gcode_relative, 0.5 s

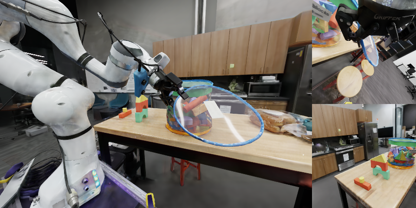R 226 -321 215, -3 -73 -68, -55 -56 62, 88. Camera -163 -468 308, 81 55 -21, 55 -83 -4

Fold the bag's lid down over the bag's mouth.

G91 G1 X5.6 Y-7.4 Z56.1 A-2.8 B18.2 C13.0 S88.2
